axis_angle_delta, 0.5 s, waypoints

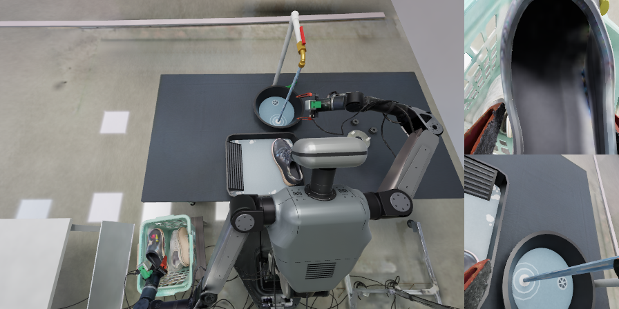R 481 -70 320, 30 77 -56, 88 1 48, 90. L -170 644 18, 67 0 -74, 43 -82 39, 69. Camera -67 288 1166, 36 -2 -93, -6 -100 0

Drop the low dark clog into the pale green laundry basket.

right position: 0.0 0.0 0.0; gripper: 9.1
left position: 0.0 0.0 0.0; rotation: 0.34 0.43 0.83 0.4; gripper: 9.1
